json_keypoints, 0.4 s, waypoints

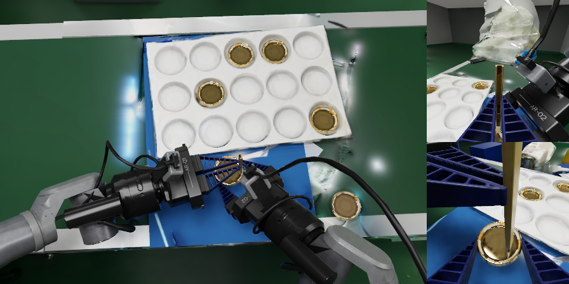R 353 -60 65, 68 60 -43, 66 -75 0, 65. L 345 -65 161, 29 -96 3, -96 -28 5, 10. Camera 163 -17 879, 30 -1 -95, 0 -100 1
{"right": {"points": [271.4, -131.4, 116.0, 324.8, -27.9, 64.6, 381.0, -91.7, 64.7]}, "left": {"points": [310.5, 50.0, 158.1, 330.5, -69.2, 162.0, 359.0, -60.7, 160.5]}}

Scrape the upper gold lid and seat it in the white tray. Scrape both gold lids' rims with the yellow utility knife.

{"right": {"points": [271.5, -131.1, 116.5, 338.5, -42.9, 65.4, 367.5, -75.9, 65.4]}, "left": {"points": [297.0, 61.8, 166.7, 321.5, -56.1, 164.0, 340.6, -50.4, 162.1]}}
